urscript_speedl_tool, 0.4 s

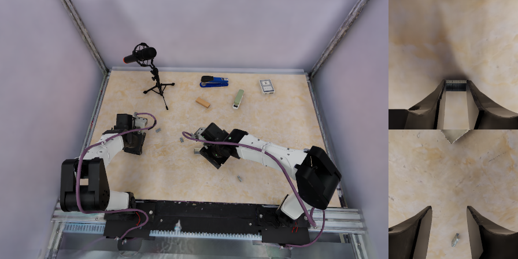R 86 849 297, -23 95 21, 64 -2 77, 43. L -272 896 359, 8 94 33, 97 1 -25, 24. Camera 913, -1 89 46, 100 1 0

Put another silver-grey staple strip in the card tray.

speedl(in_tool([-0.060, -0.004, -0.025, 0.20, 0.01, -0.56]), a=5) # right
rq_move(117) # right
speedl(in_tool([0.049, 0.068, -0.082, 0.01, 0.00, -0.07]), a=5) # left
rq_move(199) # left
